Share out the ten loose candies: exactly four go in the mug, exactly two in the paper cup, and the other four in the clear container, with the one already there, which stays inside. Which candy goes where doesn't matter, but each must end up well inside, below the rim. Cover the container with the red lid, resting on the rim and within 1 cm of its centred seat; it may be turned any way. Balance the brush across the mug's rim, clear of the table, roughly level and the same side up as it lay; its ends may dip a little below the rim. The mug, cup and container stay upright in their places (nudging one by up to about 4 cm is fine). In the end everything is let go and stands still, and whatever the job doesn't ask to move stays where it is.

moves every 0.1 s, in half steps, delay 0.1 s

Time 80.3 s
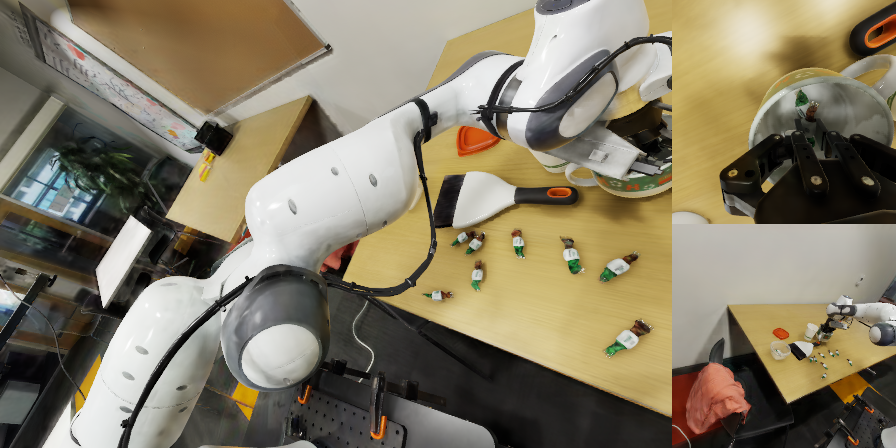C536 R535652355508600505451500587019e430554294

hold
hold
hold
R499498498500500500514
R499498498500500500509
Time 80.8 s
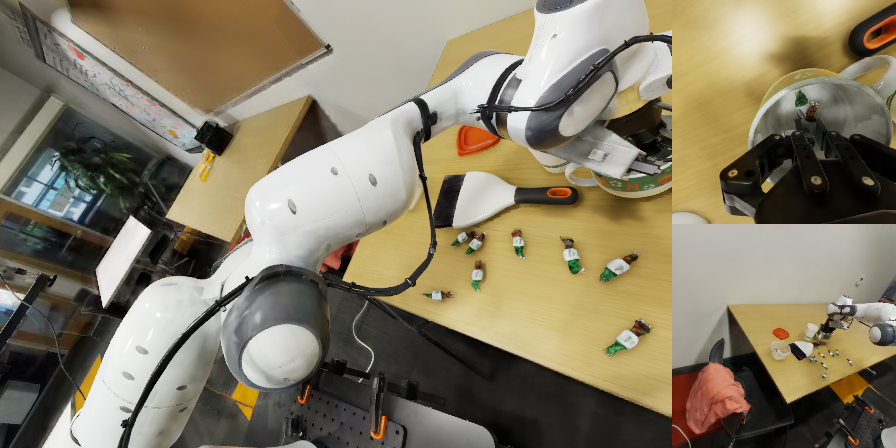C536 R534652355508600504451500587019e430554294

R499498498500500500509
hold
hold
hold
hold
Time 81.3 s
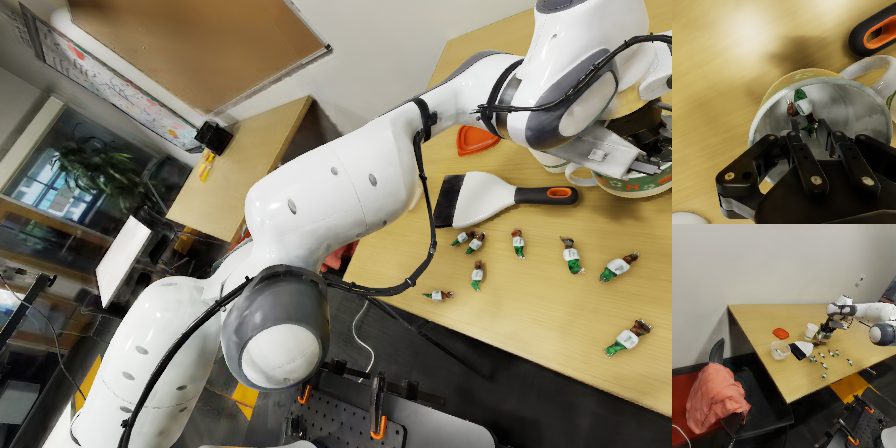C536 R534652355508600504451500587028e430554294

hold
hold
hold
hold
R500480503
R500464503
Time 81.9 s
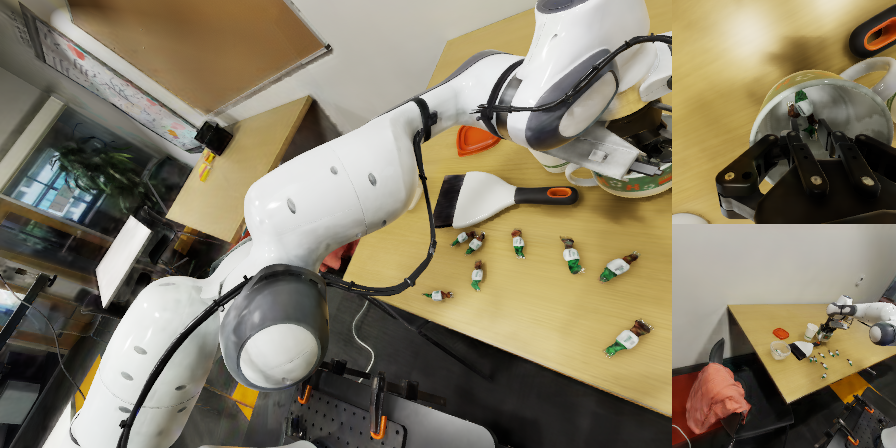C536 R534652355507600504451500587028e430553294

R500426503
R497396502500500500500
R480392480500504503500
R461400455498508504500
R441434429496510508505
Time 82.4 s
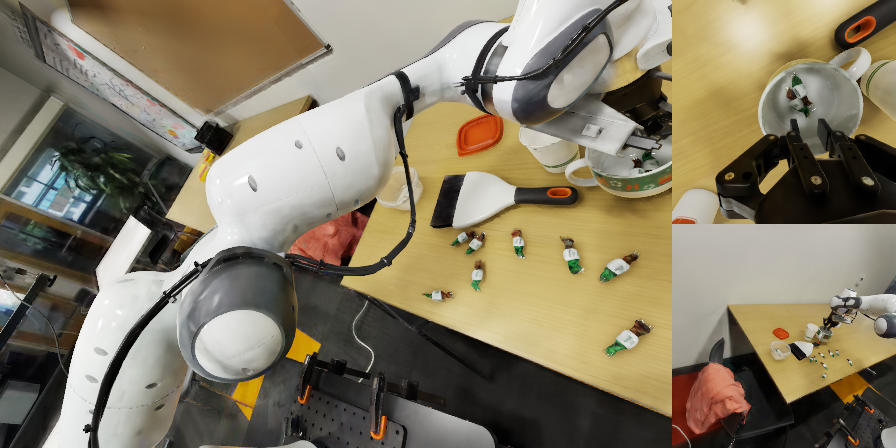C536 R536640356509599506452499588028e430543295

R432464413495512506505
R428486404495512506500
R443496425497508502500
R447504427497508502500
R449510426498510501500
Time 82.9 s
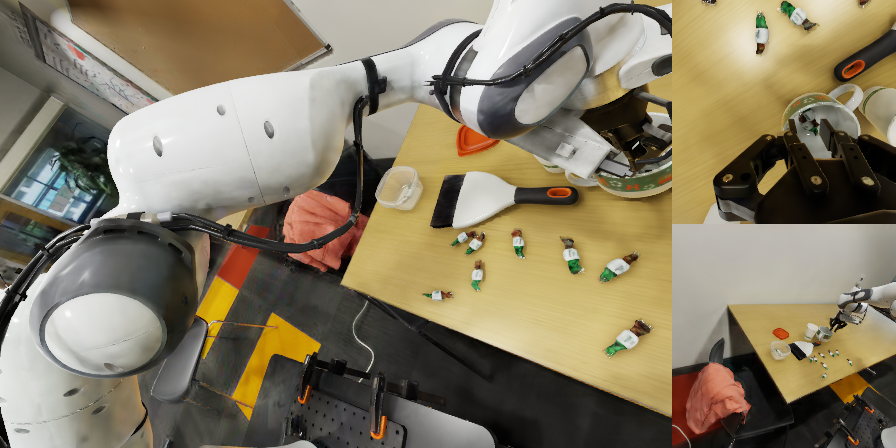C536 R526632343504600503458499591033e425519293

R449514419498510501500
R463508438499508498500
R464514439500510500506
R465522441500510500506
R465532434500512500505
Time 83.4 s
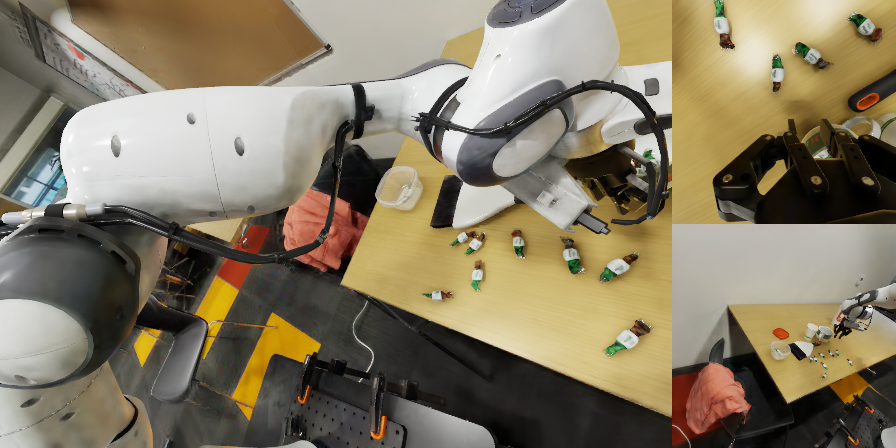C536 R516636331502600501463500593036e421510290

R479524448502510499500
R486528458502510499500
R494528469503510498500
R500530473503510498500
R504530475503508498500
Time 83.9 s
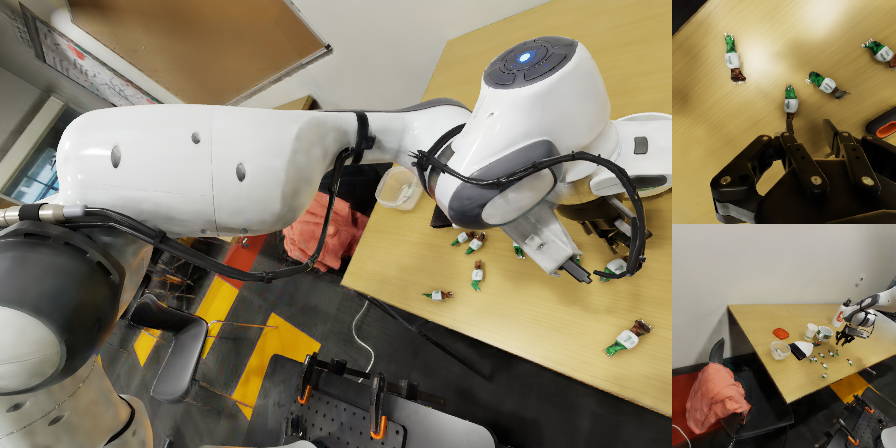C536 R509643322499600499467501594039e420508289

R509526478503508498500
R515522484502508496500
R522520489502506496500
R525520494502506496500
R529522496504508495500
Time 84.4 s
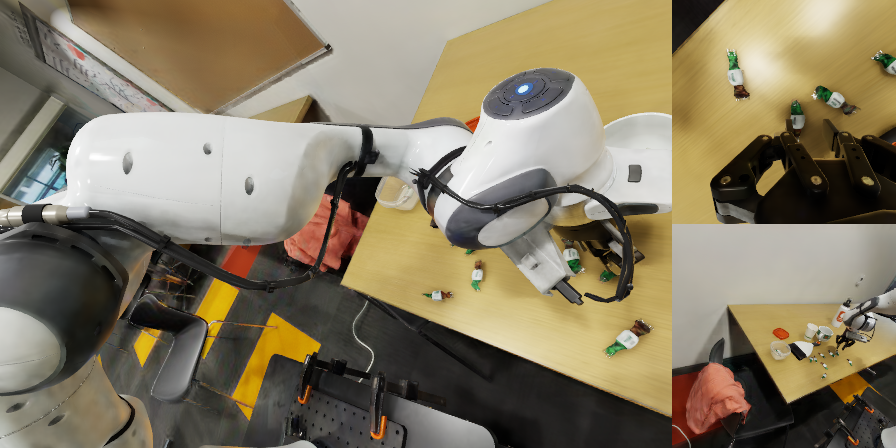C536 R505647319498600499469501595039e420508289

R530526497504508495500
R530530497504508495500
R532526499502506496500
R532522499502506496500
R534516502504506495500
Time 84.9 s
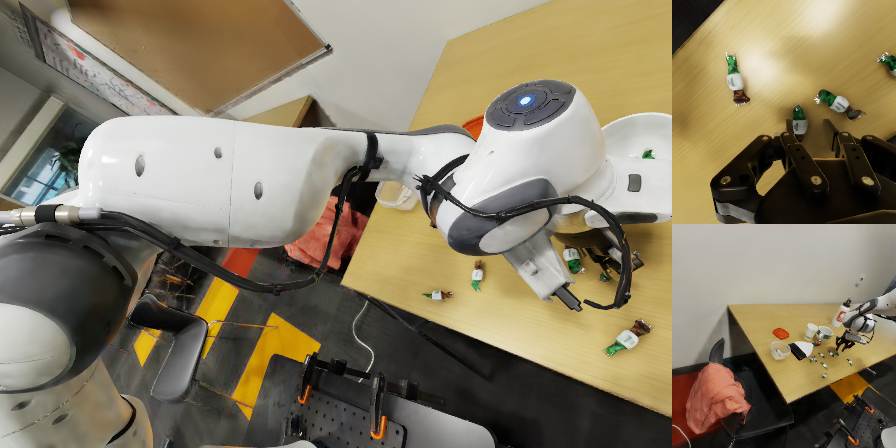C536 R505650318498600498470501595039e421509290

R535512503504506495500
R535510503505506496500
R535510503505506496500
R532510503502504496500
R527508502
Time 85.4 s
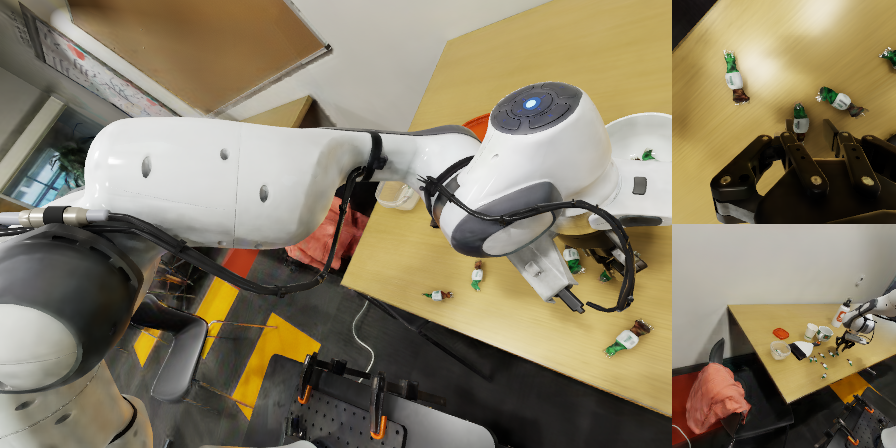C536 R506651318499600500472500596039e421510290

R517506502
R508504501
hold
hold
R496496498
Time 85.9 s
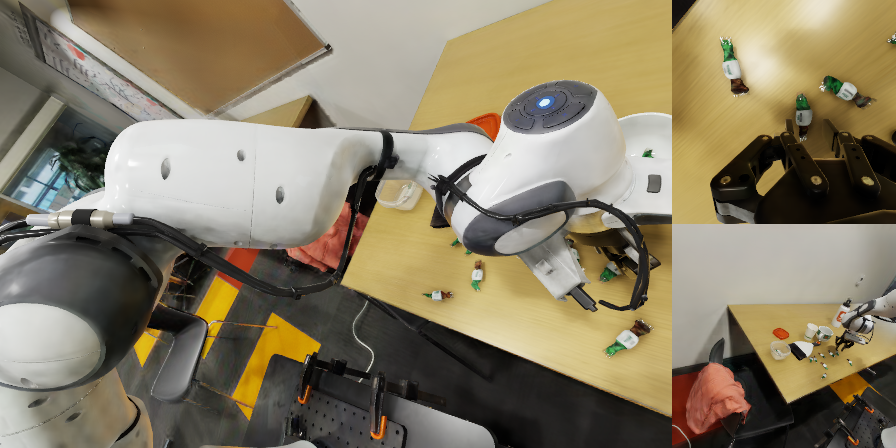C536 R509652319500600500473500596039e423513290

R496496498
R494496499
R494496499
R494496499
R494496499
R494496499
R494496499
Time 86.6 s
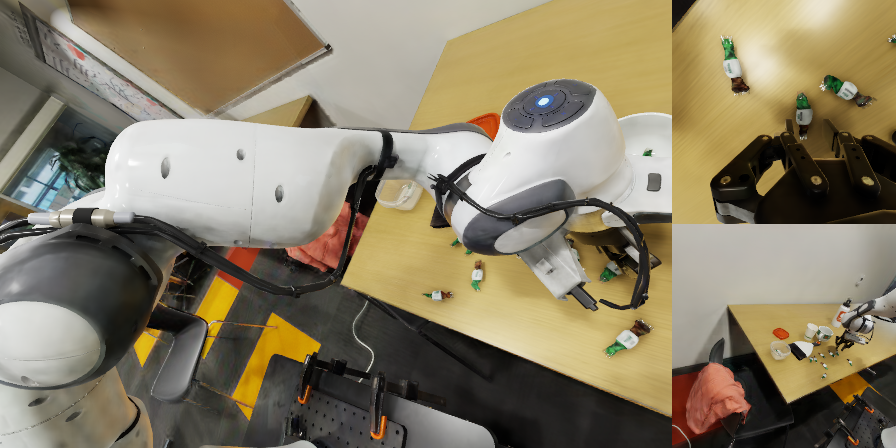C536 R510652319501600500472501596039e423513291

R493496498
R495496496
R493504498501494502500
R494512499501488502500
R494530499501488502500
R497544502503488500500
R501550504503492500500
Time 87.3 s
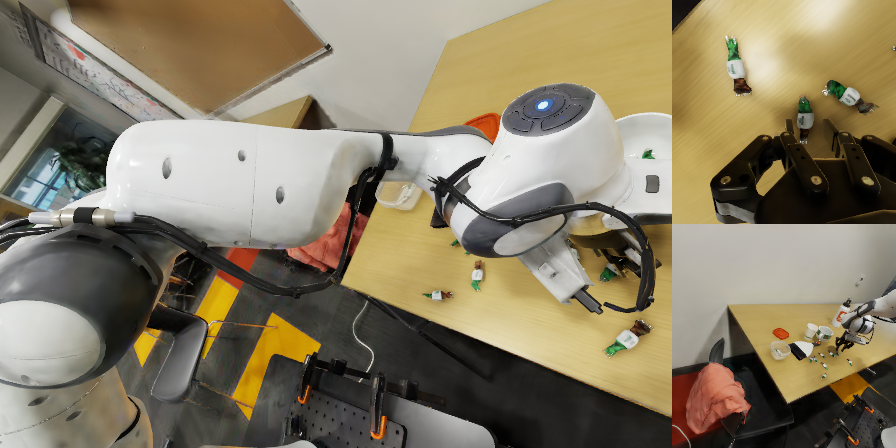C536 R508653318500600499467501595039e423513291

R505552506
R510542507
R514528509
R517518512
R518514514
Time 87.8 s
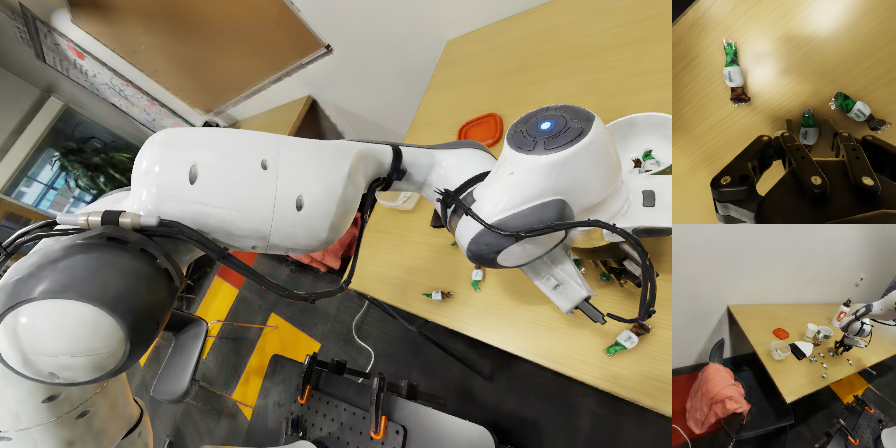C536 R506659317499600498465501594039e424516291

R518512514
R515514514
R514514509503500498461
R509512506502500499461
R505508504500500500463
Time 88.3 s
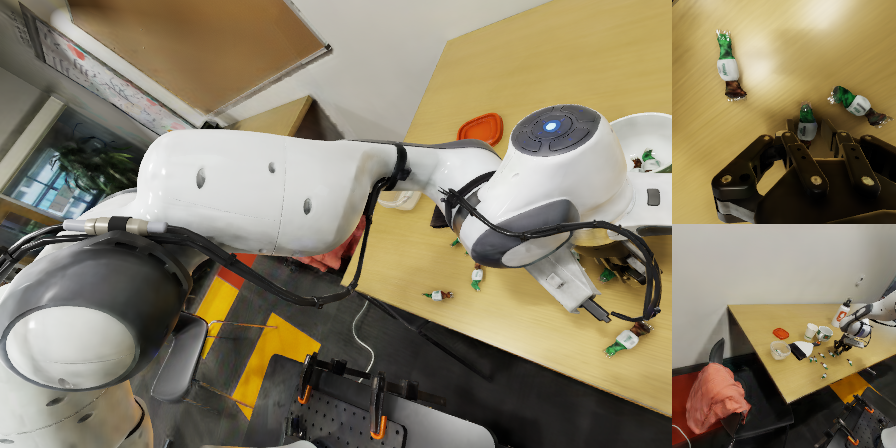C536 R508660318500600500465500594032e425517291

R502502503500500500473
R500500500500500500479
R497500500500500500479
R496500498500500500479
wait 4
R497484500
R497468500
R504428509500498497490
R509390518
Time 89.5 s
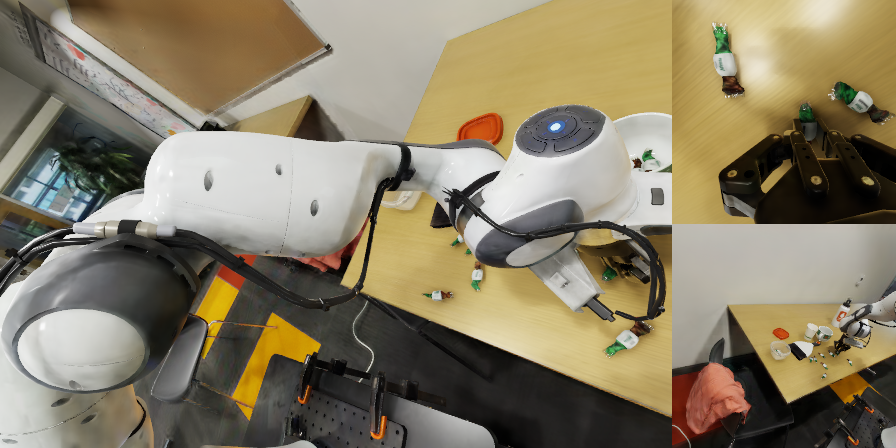C536 R509660319500600501465500594021e426518290

R521364537500496497490
R522352549499496498490
R530360563497496500490
R539376571494498499490
R543406573494498499490
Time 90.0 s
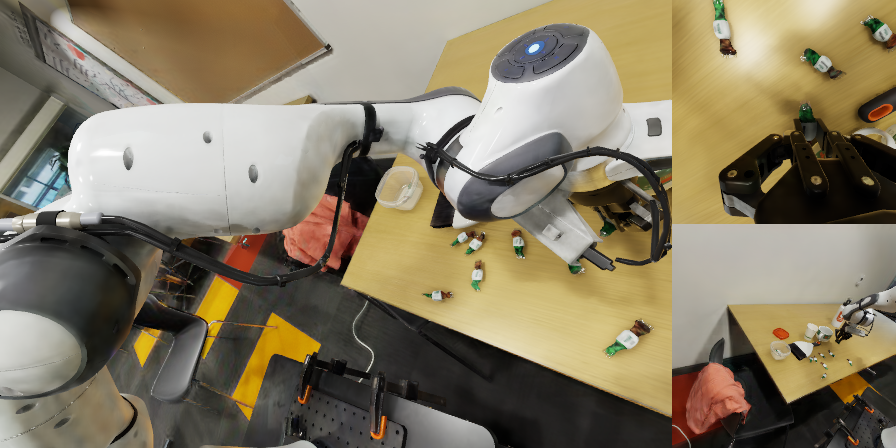C536 R515642328504600505462497592021e422510289

R545434569493500500490
R545454563493500500490
R552480566492502499490
R559500571492502499490
R556512571492502499490
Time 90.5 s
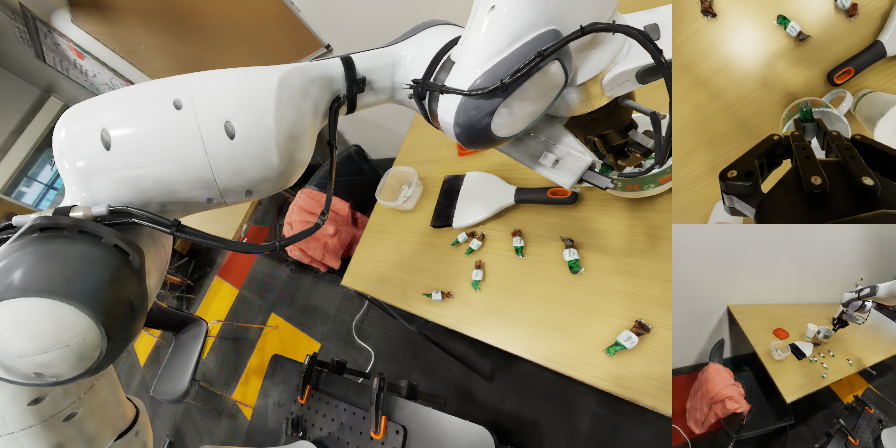C536 R524627343505600507459495591021e422514291

R549542561492500499490
R540566550492500496490
R532568536493500498490
R522568523493502498490
R517558512494502499490
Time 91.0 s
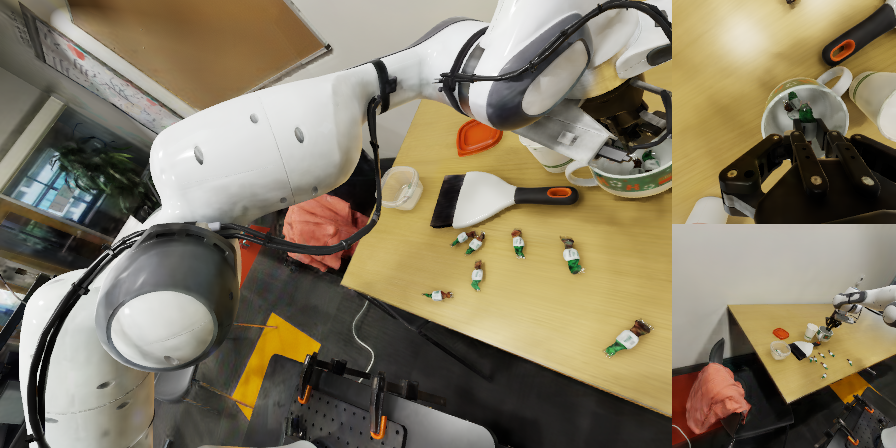C536 R530636353506600507458497591021e427530295

R512546506494504499490
R511536504
R509526506
R508518507
R506514508
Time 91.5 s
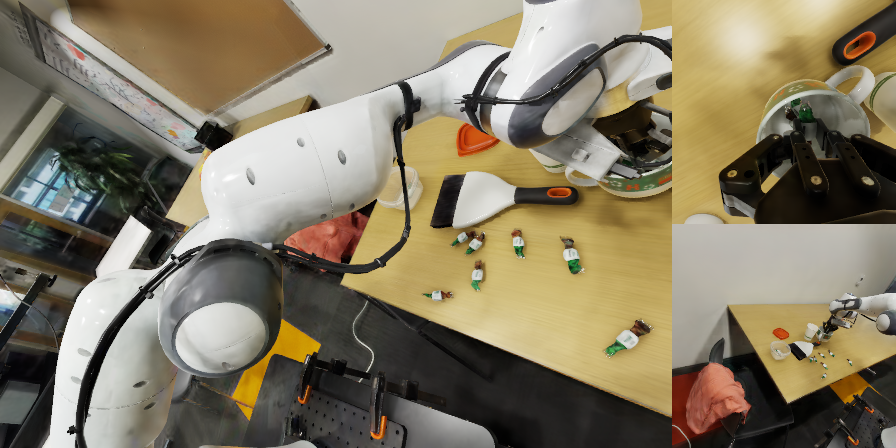C536 R531646353506600506458497591021e429539295

R505512506
R505512506
R504514505
R504514505
R504508505
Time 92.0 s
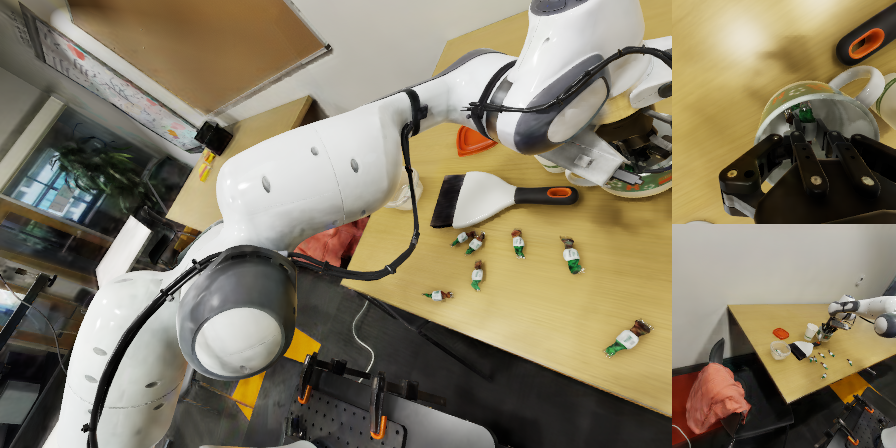C536 R531650354506600506458497591021e429543295

R505500506
R505496506
R505492506
R504492505
R502494503
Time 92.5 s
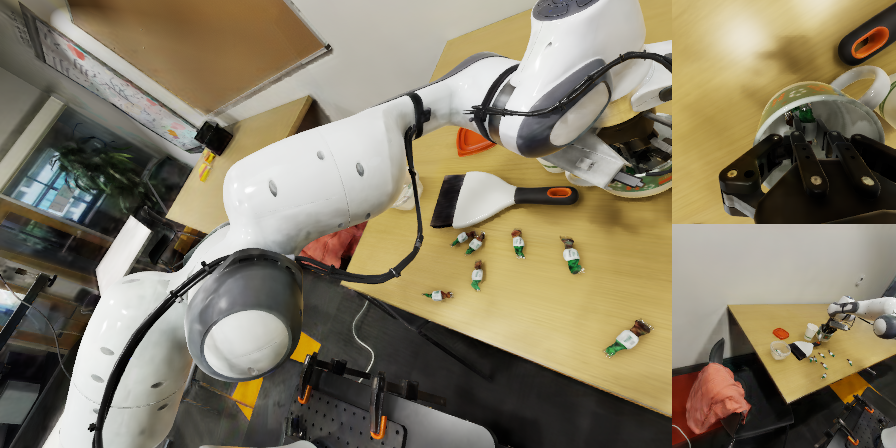C536 R531651354506600506458497591021e429544295

R500496503
hold
hold
R496500498
hold
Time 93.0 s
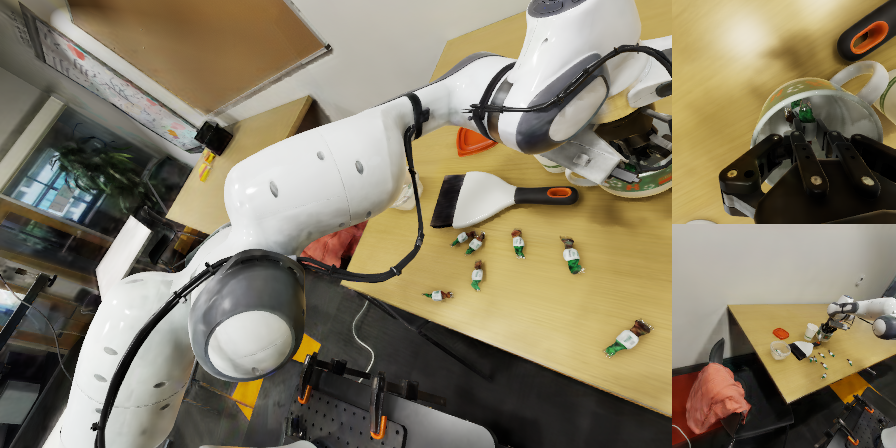C536 R532651354507600505459499591021e429545295

hold
hold
hold
R500500500500498500514
R500500500500498500509
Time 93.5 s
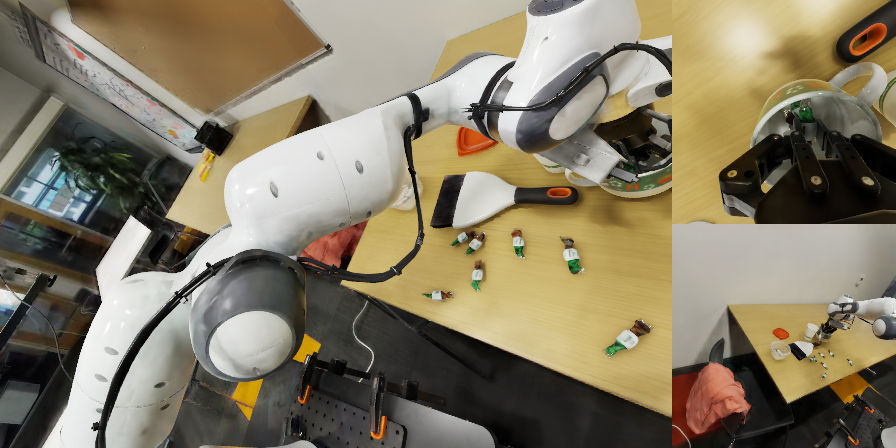C536 R532651354507600504459499591021e429545295

R500500500500498500509
hold
hold
hold
hold
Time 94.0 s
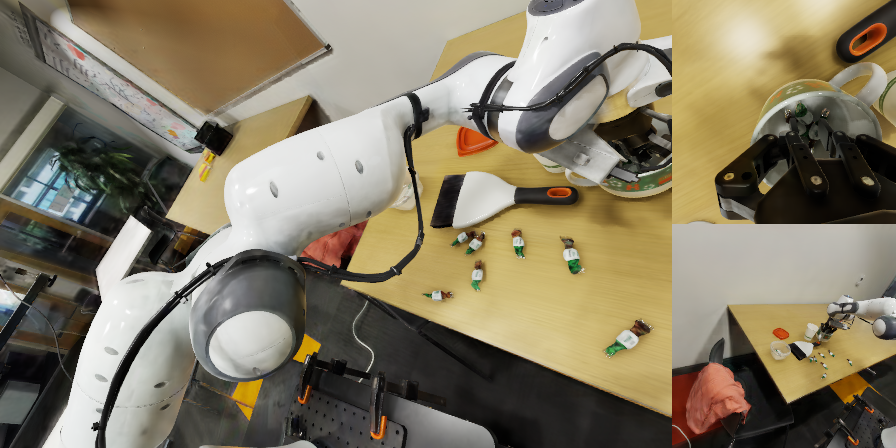C536 R532651354507600504459499591029e429545295

hold
hold
hold
hold
R500482500
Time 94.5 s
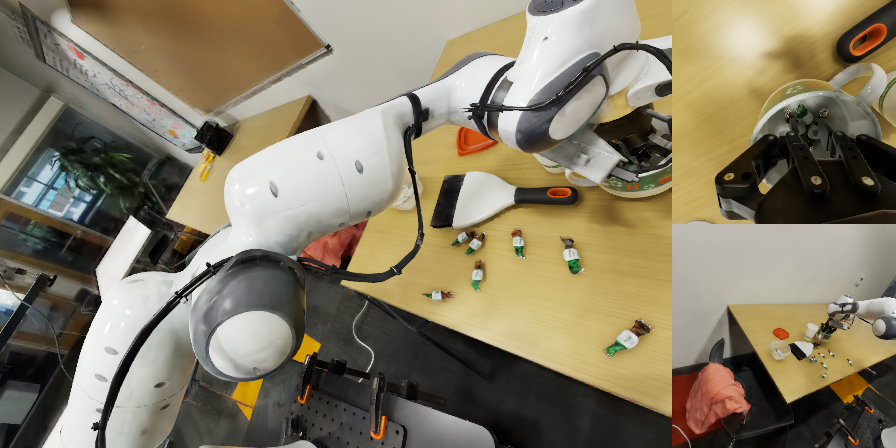C536 R532651354507600504459499591029e429545295

R500466500
R499426498
R495390494
R480378467
R461382439496500505500
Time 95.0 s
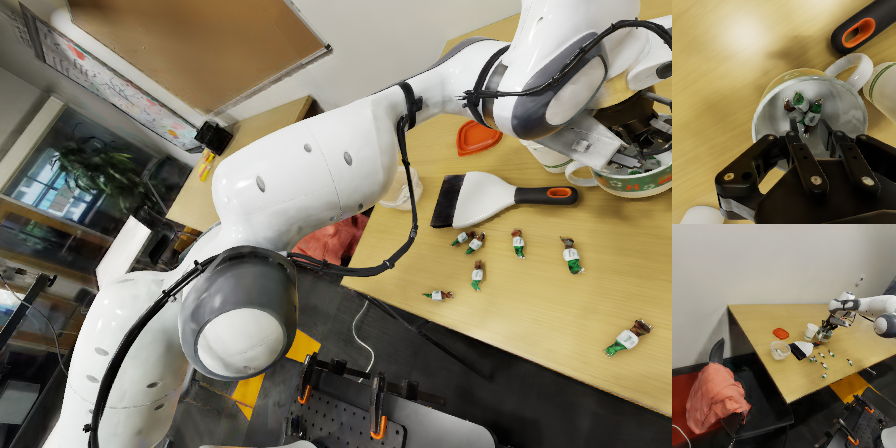C536 R534643356508599506458499591029e429541295

R441416412496500508500
R426448398494500509500
R419472393496500508500
R419488396498500504505
R420498397500500503505
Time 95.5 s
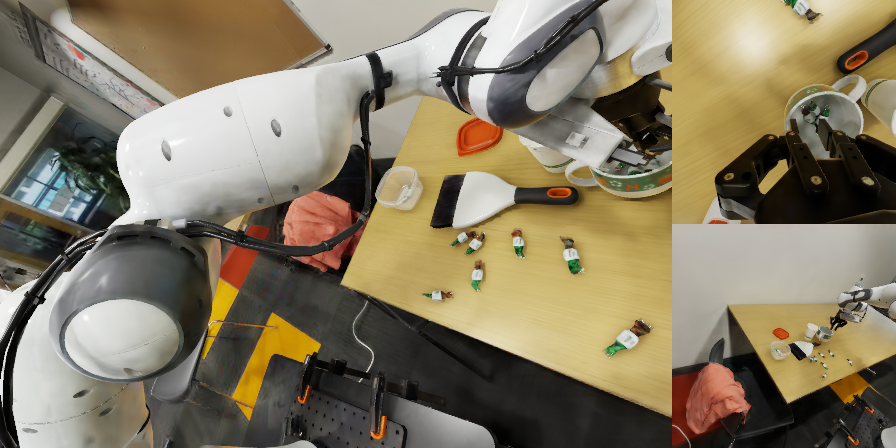C536 R529630343505600503458500591030e426522292

R421500399
R422502401
R424504402501500502500
R425504404
R426508405
